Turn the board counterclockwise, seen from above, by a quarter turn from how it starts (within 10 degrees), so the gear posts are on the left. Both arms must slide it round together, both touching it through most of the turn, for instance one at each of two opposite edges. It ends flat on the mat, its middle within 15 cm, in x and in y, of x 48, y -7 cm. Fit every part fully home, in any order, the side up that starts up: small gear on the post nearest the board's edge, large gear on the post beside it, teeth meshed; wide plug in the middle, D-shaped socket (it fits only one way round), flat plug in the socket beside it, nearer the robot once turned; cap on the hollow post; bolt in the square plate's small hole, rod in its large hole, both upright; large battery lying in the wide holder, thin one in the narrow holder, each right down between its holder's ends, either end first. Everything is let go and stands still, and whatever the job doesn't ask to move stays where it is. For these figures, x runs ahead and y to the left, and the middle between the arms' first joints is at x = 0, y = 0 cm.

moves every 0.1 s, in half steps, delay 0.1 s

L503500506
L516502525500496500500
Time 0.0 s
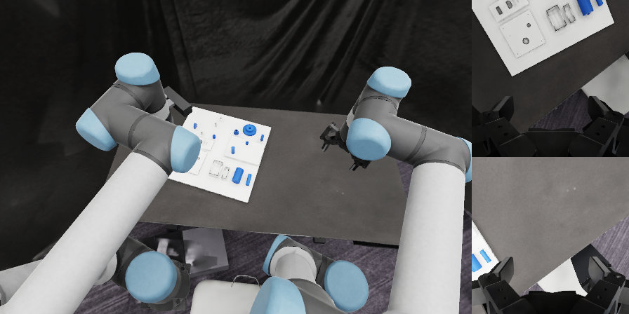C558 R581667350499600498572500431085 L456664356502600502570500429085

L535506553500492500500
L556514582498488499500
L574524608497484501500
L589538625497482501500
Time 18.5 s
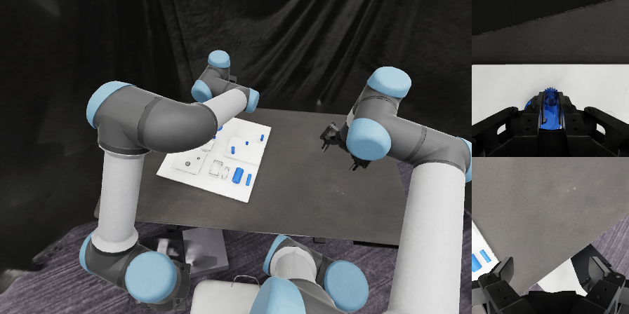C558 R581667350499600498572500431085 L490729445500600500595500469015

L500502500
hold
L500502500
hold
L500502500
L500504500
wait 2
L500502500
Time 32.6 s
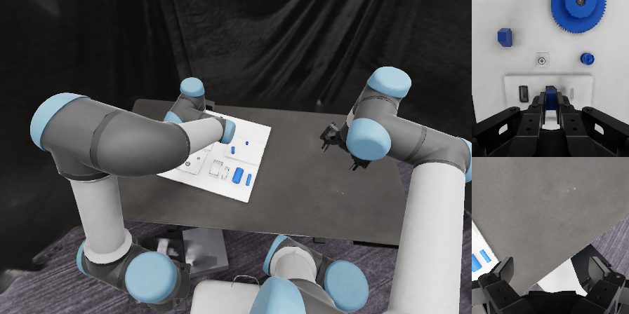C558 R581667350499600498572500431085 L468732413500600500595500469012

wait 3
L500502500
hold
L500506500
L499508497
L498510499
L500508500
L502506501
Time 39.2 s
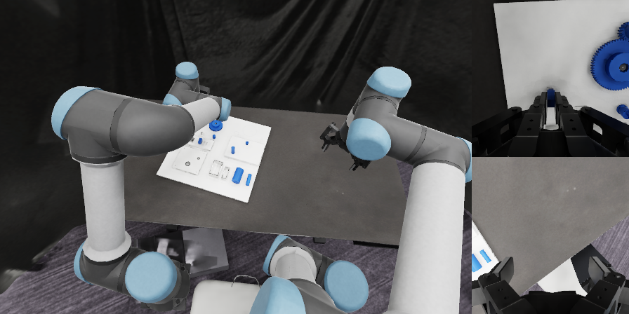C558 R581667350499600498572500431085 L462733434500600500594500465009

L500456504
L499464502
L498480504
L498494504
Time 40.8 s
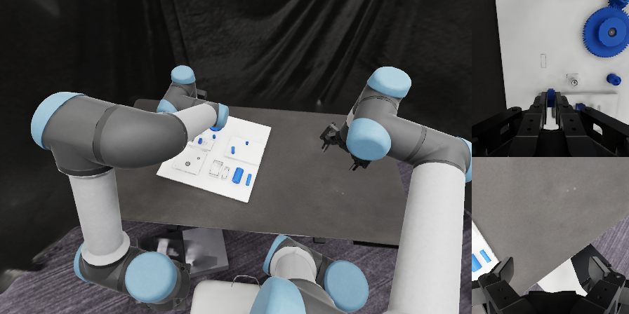C558 R581667350499600498572500431085 L460729418500600500595500469009

L500502484
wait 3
L501504498
L501506498
L501506498
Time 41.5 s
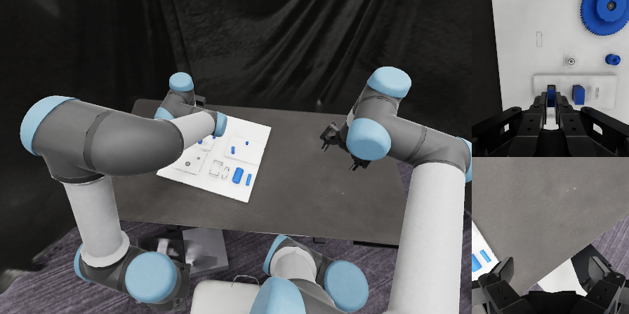C558 R581667350499600498572500431085 L460729416500600501595500469009

L501506498
L501506498
L499508497
L499508497
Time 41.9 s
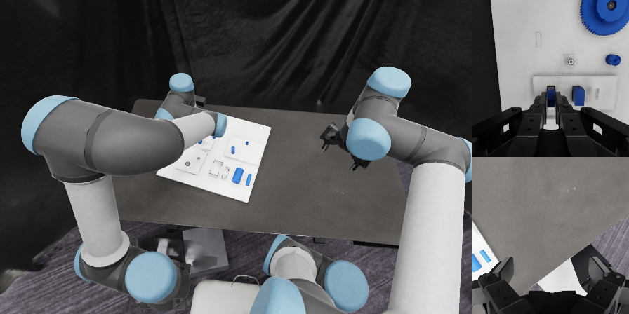C558 R581667350499600498572500431085 L460730416500600501595500469009

L499508497
L501508498
L501506498
L499506497
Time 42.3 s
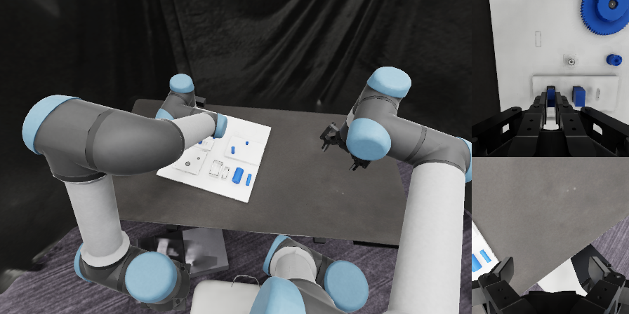C558 R581667350499600498572500431085 L460731416500600501595500469009

L498504499
L498504499
hold
L500502500
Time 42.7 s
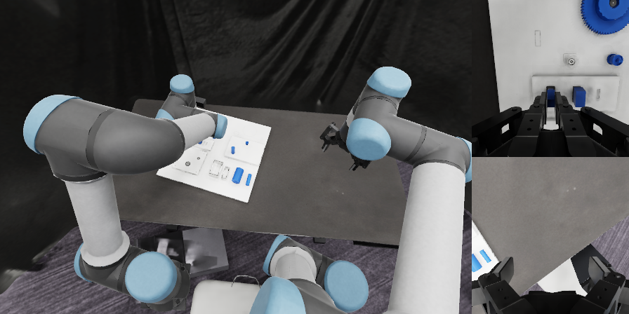C558 R581667350499600498572500431085 L460731416500600500595500469009

hold
L500502500
L500502500
hold
L500502500
hold
L500502500
L498502499
L498504499
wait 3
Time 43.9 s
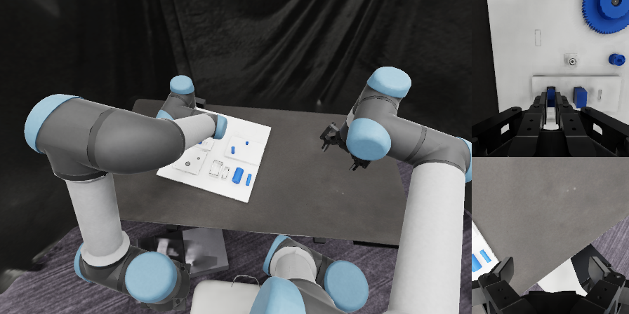C558 R581667350499600498572500431085 L460732416500600500595500469009

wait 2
L500502500
L500504500497500501491
L499506497
L500506500
L501508503
L501506503
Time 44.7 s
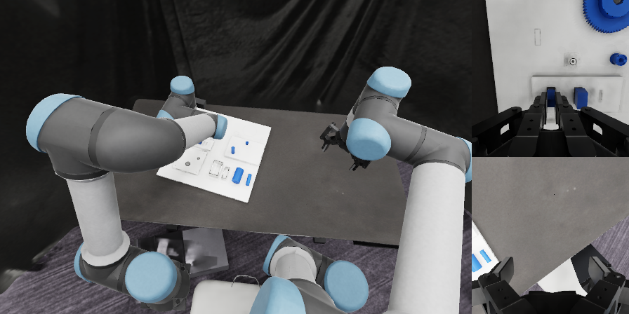C558 R581667350499600498572500431085 L460733415500600499595500469009

L502502501
L502500501
hold
L499500502503498499518
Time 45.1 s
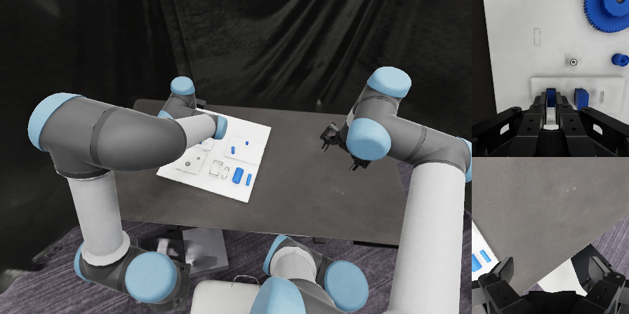C558 R581667350499600498572500431085 L460734415500600499595500469009

L500498500503498499518
L500498500500500500518
L502494501500500500508
L503484506
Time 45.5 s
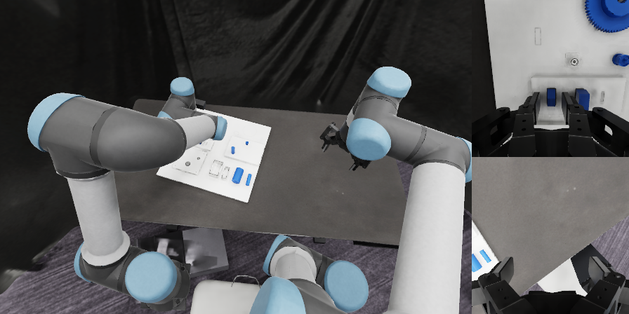C558 R581667350499600498572500431085 L459734415500600499595500469027

L504474509504500497500
L503466506
L502464501
L500474500
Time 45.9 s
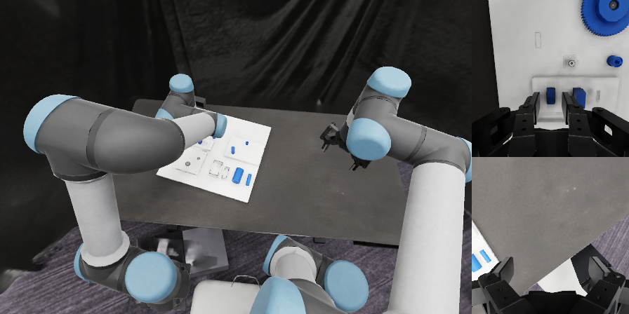C558 R581667350499600498572500431085 L460730416501600500595499469027

L501484503
L503494504
L503494504
L501494503
L501494503
L501496503
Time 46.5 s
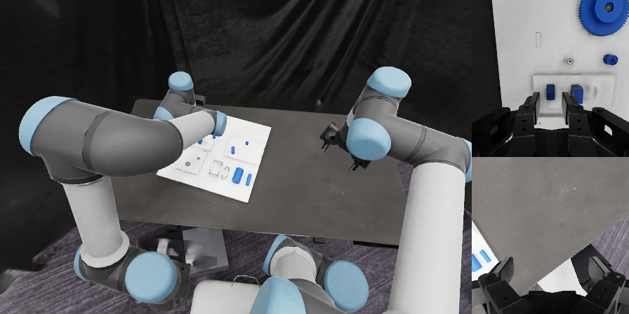C558 R581667350499600498572500431085 L460728416501600501595499469027

hold
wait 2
L546502511
L635510527499500502500
L672514531
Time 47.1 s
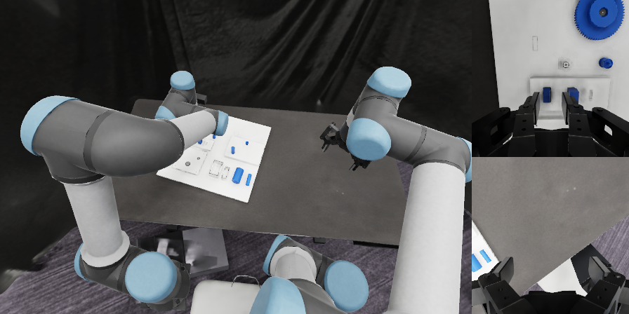C558 R581667350499600498572500431085 L469728418501600501595500470027

L613512518
L532508504
L498506499
L499504497
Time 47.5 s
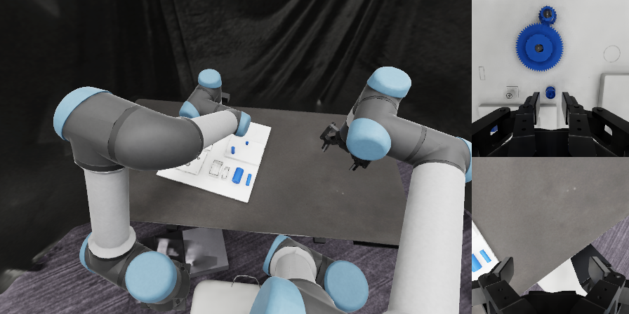C558 R581667350499600498572500431085 L483729421500600501595500469027

L499504497
L498504499
L498504499
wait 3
L499512497
L499522497497500501500
L499520497
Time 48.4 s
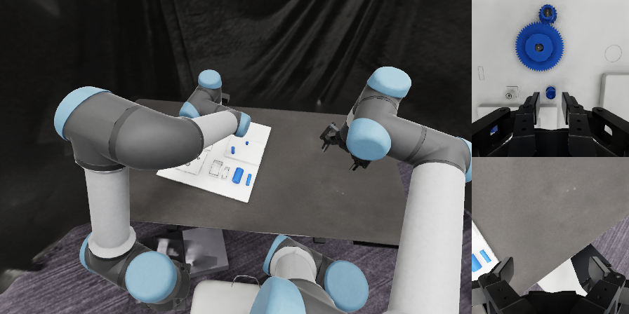C558 R581667350499600498572500431085 L483731420500600500595500469027

L500518500
L501518503
L501520503
L500512500
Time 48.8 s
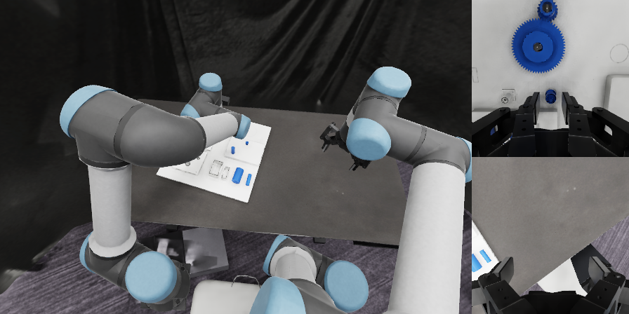C558 R581667350499600498572500431085 L483734421500600499595500469027

L500506500
L500504500
L500504500
hold
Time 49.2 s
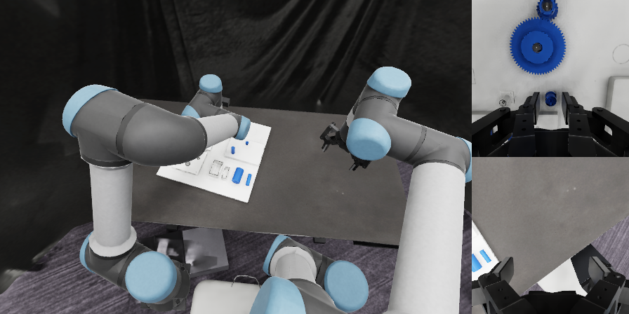C558 R581667350499600498572500431085 L483735420500600499595500469027

hold
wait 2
L500502500500500500473
L500502500500500500473
L500500500500500500475
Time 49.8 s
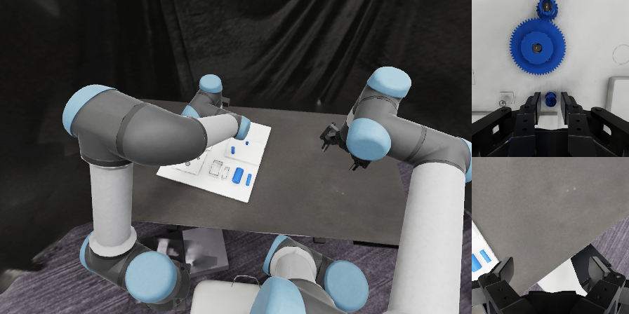C558 R581667350499600498572500431085 L483735421500600499595500469012

L500498500500500500488
L502494501503500499488
L503488504503500499488
L501464503
L501442503
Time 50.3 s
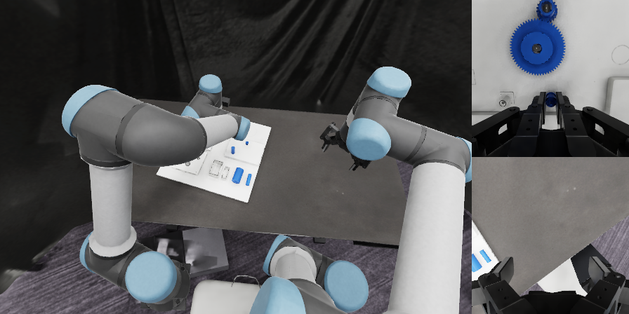C558 R581667350499600498572500431085 L483734421500600500595500469012

L501452503
L503476504
L501494503
L501494503
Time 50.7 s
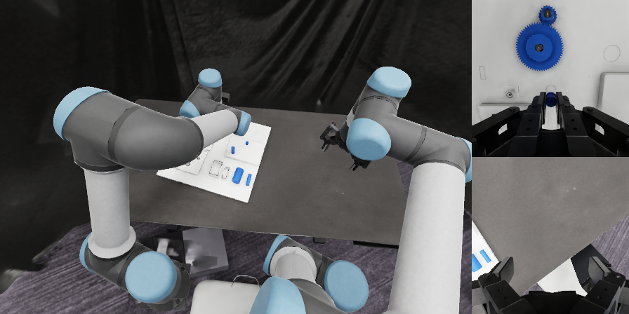C558 R581667350499600498572500431085 L483729421500600500595500469012

L501494503
L501494503
L502496501
hold
hold
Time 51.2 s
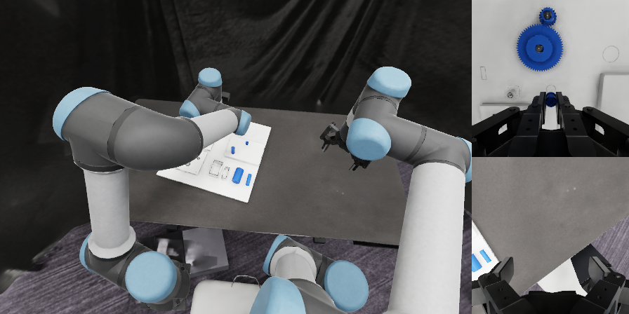C558 R581667350499600498572500431085 L483728421500600501595500469012

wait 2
L472502510
L417506523
L396510528
L432508516
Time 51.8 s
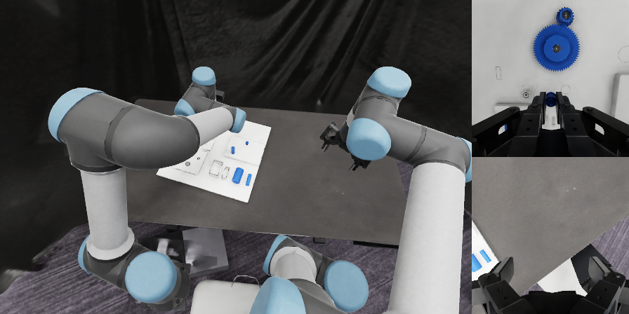C558 R581667350499600498572500431085 L472728424500600501595500470012

L481506506
L500502500
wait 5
L500506500
L500508500
L498508499
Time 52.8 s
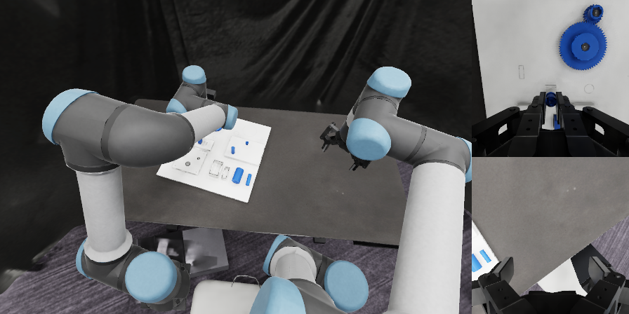C558 R581667350499600498572500431085 L469729425500600501595500469012

L499508497
L499508497
L499510497
L499508497
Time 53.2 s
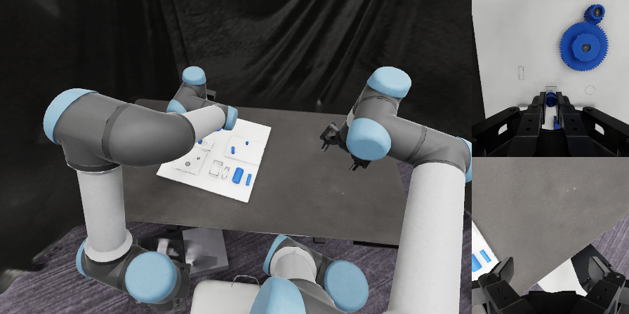C558 R581667350499600498572500431085 L469730425500600501595500469012

L499506497
L499506497
L499506497
L499504497
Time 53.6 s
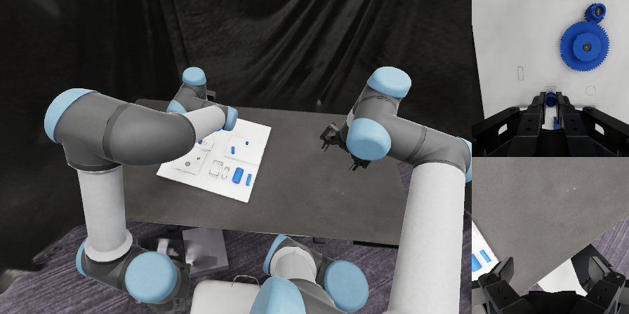C558 R581667350499600498572500431085 L469731425500600501595500469012

L500502500
L500504500
hold
hold
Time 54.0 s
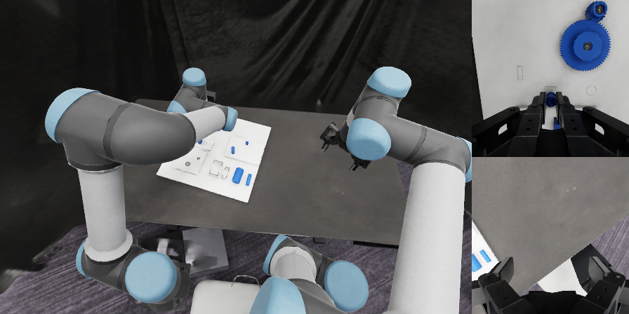C558 R581667350499600498572500431085 L469731424500600501595500469012

L500500500
L500502500
hold
hold
L500502500
L500504500
L500504500
L500504500
hold
L498504499
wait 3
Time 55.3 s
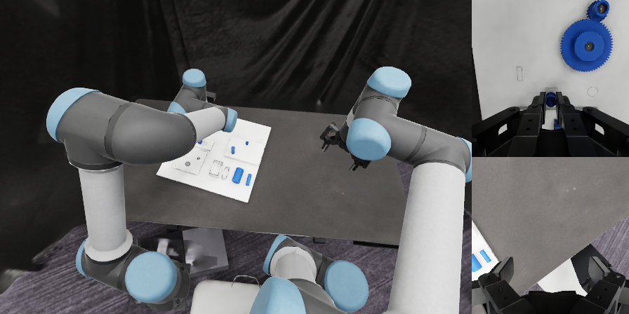C558 R581667350499600498572500431085 L469732424500600501595500469012

hold
L500500500497500501515
L500500500497500501515
L500500500498500499515
L502498501500500500506
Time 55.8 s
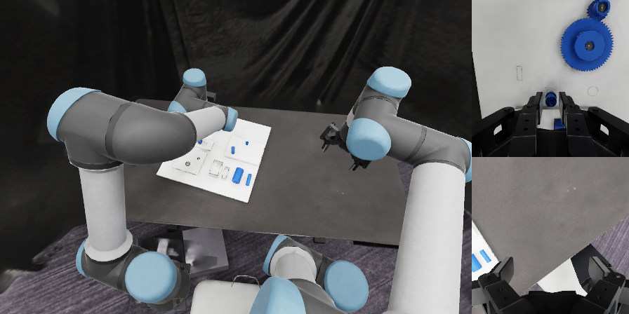C558 R581667350499600498572500431085 L469733424500600500595500470027

L503486504503500499500
L503476506
L502456505
L502444501
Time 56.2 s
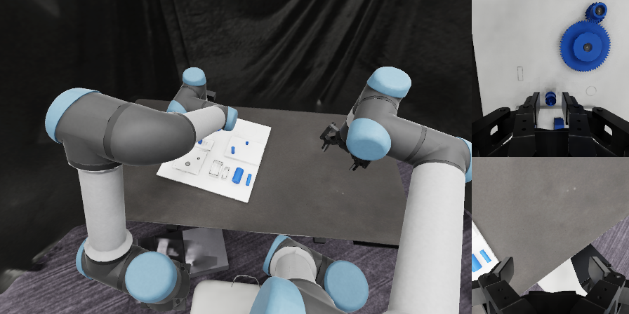C558 R581667350499600498572500431085 L469730425500600500595500470027

L502454501
L501476503
L503492504
L503492504
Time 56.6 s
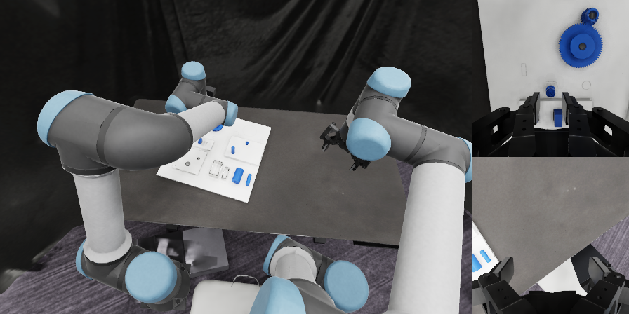C558 R581667350499600498572500431085 L469725424500600500595500470027

L503492504
L501496503
hold
hold
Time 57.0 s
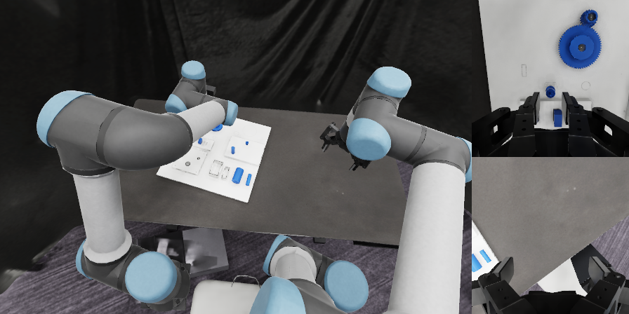C558 R581667350499600498572500431085 L469724425500600501595500470027

L531500497
L605506482
L693514459
L744522432497500501500
L732526416
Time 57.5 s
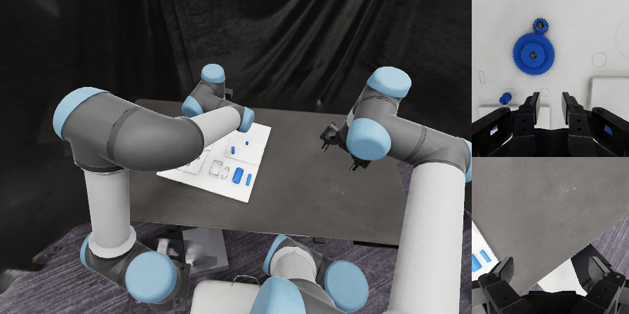C558 R581667350499600498572500431085 L498726419501600501595500470027

L661520430
L575512463
L516508488
L497508496
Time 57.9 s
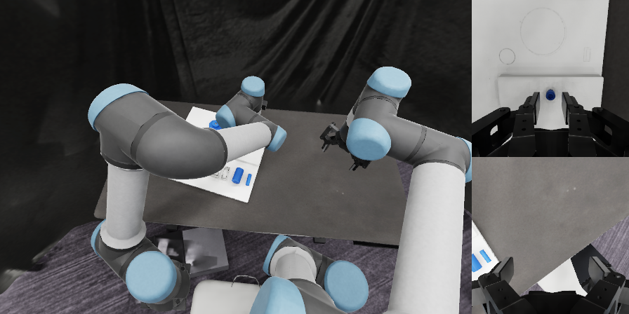C558 R581667350499600498572500431085 L519727410500600500595500470027

L497508496
L498508499
L498508499
L498506499
hold
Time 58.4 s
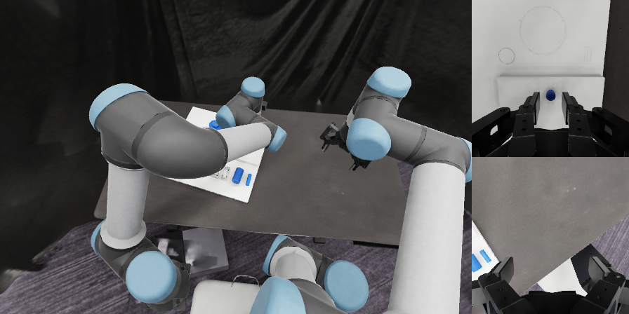C558 R581667350499600498572500431085 L519728410500600500595500470027

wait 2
L498510499
L498518499
L500522500
L502522501
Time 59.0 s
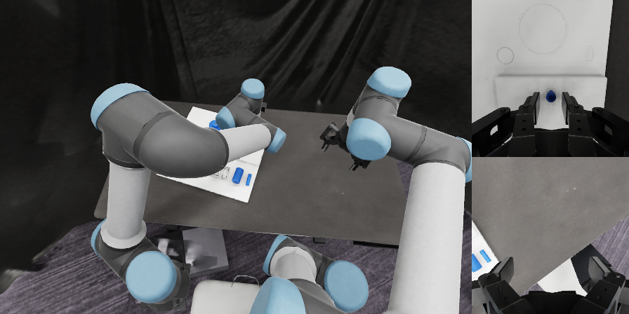C558 R581667350499600498572500431085 L518730410500600500595500470027

L500516500
L500510500
hold
hold
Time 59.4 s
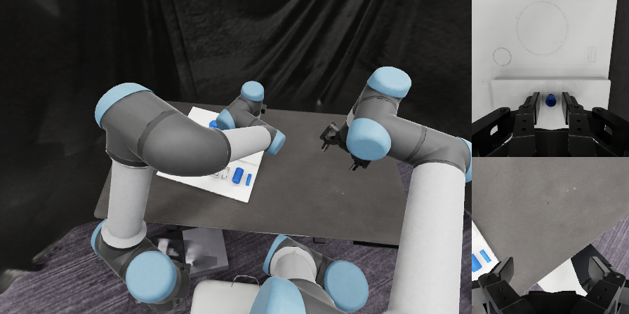C558 R581667350499600498572500431085 L519733410500600500595500470027

L500502500
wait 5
L500500500500500500473
L500500500500500500473
L500500500500500500476
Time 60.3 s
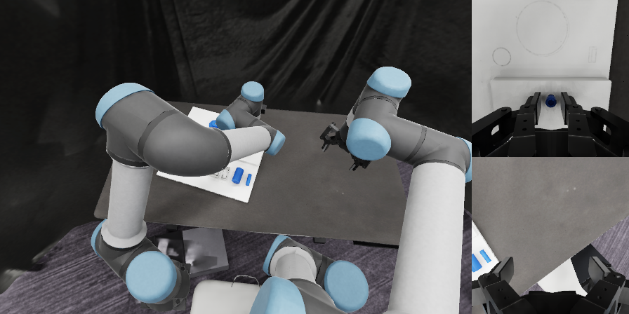C558 R581667350499600498572500431085 L519733410500600500595500470011

L500498500500500500489
L502494501500500500488
L503488504501500498488
L504482505
L506478506
